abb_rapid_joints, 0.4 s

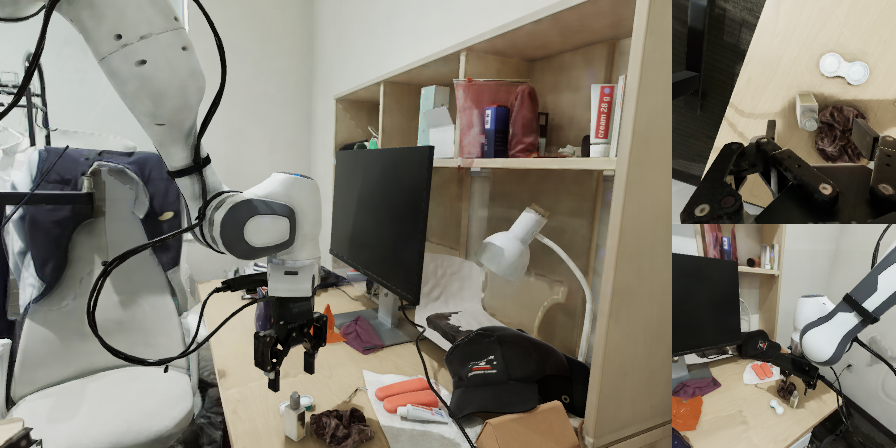R joints 15 19 -8 -132 4 150 81, 522 63 102, -1 -1 -100, 97 24 -2, 75. Camera 235 -495 460, 55 83 -14, 84 -55 2
MoveAbsJ [15.0,18.9,-7.8,-131.7,4.0,150.3,80.9], vmax, fine, tool0;
g_MoveTo 74.6;

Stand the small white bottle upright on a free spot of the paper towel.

MoveAbsJ [12.3,27.6,-5.3,-130.2,6.0,157.9,77.8], vmax, fine, tool0;
g_MoveTo 61.3;
